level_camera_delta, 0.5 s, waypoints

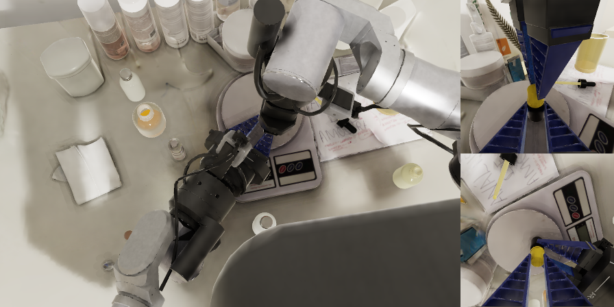R 72 801 246, 1 100 -1, -24 -1 -97, 20. L 65 833 245, 58 18 79, 80 1 -59, 25. Camera 895, 0 98 22, 100 0 0

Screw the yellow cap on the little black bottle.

R498500501501500500516 L502500498500501500475
